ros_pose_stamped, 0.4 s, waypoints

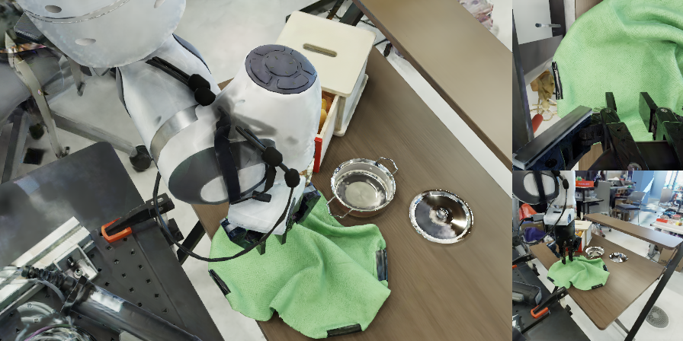R 455 14 75, -1 1 -100, 100 4 -1, 25. Camera 236 -362 862, 27 51 -82, 89 -46 0
pose: {position: {x: 0.4552, y: 0.0143, z: 0.0746}, orientation: {x: -0.694, y: -0.720, z: -0.002, w: 0.008}}
gripper: {position: 0.0248}

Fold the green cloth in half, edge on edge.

pose: {position: {x: 0.4582, y: 0.0129, z: 0.0628}, orientation: {x: -0.721, y: -0.693, z: 0.000, w: 0.002}}
gripper: {position: 0.0256}
